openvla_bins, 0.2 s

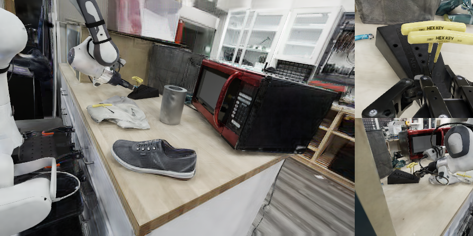R -251 -171 977, 54 23 81, 71 39 -58, 25. Camera 311, 19 -91 -37

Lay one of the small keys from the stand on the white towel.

131 129 132 128 128 128 72
